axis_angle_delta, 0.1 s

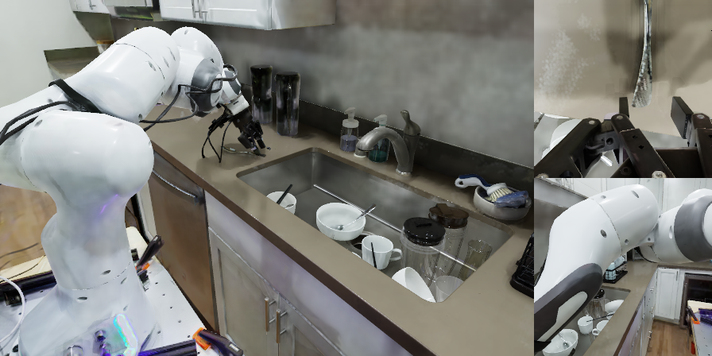R 653 469 27, 35 -31 -89, 85 51 15, 44. Camera -27 -498 526, 52 71 -47, 80 -60 -2

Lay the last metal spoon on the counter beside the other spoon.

position: 0.1 -0.3 1.4; rotation: 0.26 0.76 0.59 0.2; gripper: 4.4
